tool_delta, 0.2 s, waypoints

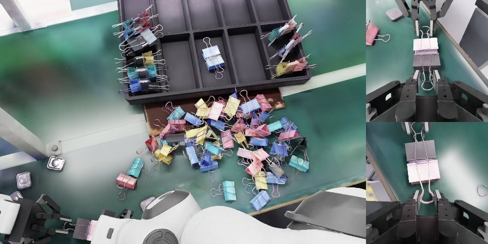R -187 912 45, -45 89 12, 27 0 96, 23. L -317 892 66, 64 77 -9, -20 5 -98, 22. Camera 936, 0 93 37, 100 0 0

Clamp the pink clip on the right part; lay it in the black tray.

R495504506498499500477 L507500495501499498478
